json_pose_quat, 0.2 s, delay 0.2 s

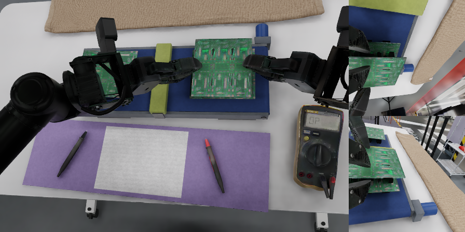R 514 -234 105, 43 71 -56, -1 -62 -79, 25. L 514 -113 100, 41 -72 -56, 0 -62 79, 25. Camera 156 -200 752, 34 18 -92, 7 -98 -17
{"right": {"position": [0.514, -0.234, 0.105], "rotation": [0.427, -0.877, 0.101, -0.198], "gripper": 0.025}, "left": {"position": [0.514, -0.113, 0.100], "rotation": [0.428, 0.879, 0.090, 0.191], "gripper": 0.025}}

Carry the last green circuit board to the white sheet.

{"right": {"position": [0.514, -0.244, 0.113], "rotation": [0.427, -0.877, 0.101, -0.197], "gripper": 0.026}, "left": {"position": [0.512, -0.104, 0.109], "rotation": [0.431, 0.878, 0.090, 0.189], "gripper": 0.026}}
